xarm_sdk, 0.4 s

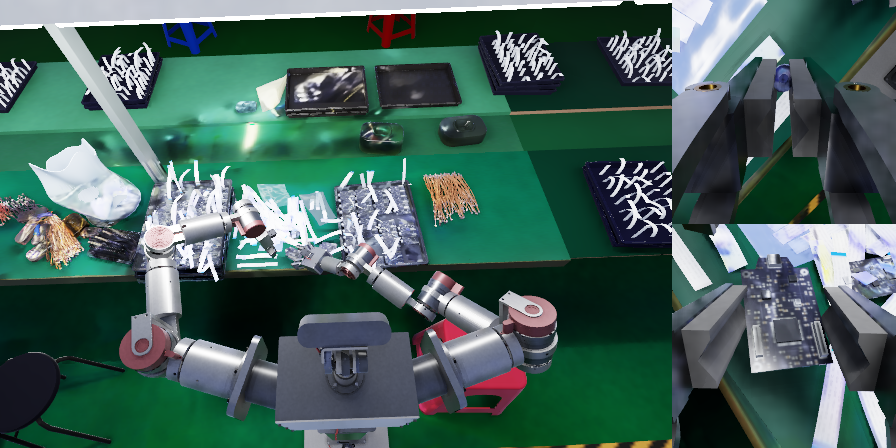R 481 170 56, 53 58 -62, 79 -59 13, 40. L 483 261 62, 7 -8 -99, -79 -61 0, 6. Camera -189 8 1344, 52 0 -85, -4 -100 -2
right.set_servo_cartesian([480.7, 170.5, 56.3, 168.6, -50.5, 62.1])
right.set_gripper_position(413)
left.set_servo_cartesian([482.8, 260.7, 61.8, -179.8, -5.8, -52.2])
left.set_gripper_position(66)

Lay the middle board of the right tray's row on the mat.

right.set_servo_cartesian([481.1, 172.4, 38.2, 168.8, -51.9, 61.9])
right.set_gripper_position(277)
left.set_servo_cartesian([482.9, 260.6, 62.0, -179.8, -5.8, -52.0])
left.set_gripper_position(0)
